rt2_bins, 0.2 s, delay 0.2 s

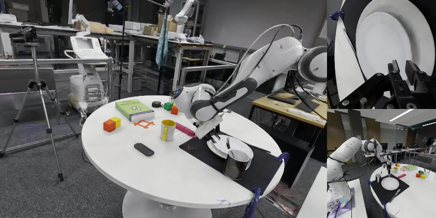R 574 47 75, -37 -61 -70, 33 62 -71, 18. Camera 172 851 560, 66 -65 -38, -66 -74 11

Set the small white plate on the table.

0 128 128 128 128 128 128 202
